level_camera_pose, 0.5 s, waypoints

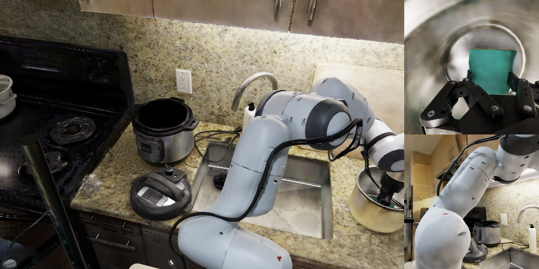R 602 908 746, -4 100 4, -52 1 -86, 60. Camera 1098, 0 62 78, 100 0 0
R651727436496600504448501414060

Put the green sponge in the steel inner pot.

R652731437497600504448502415078
